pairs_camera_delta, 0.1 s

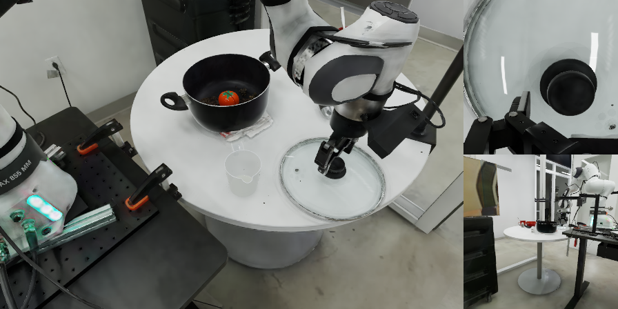R 235 17 664, 2 65 76, -75 51 -42, 88. Camera 582, -4 -65 -76

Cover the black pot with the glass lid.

position x=+7 y=+5 z=+7 rotation rx=+0.0 ry=+0.6 rz=-1.1 grip=-1
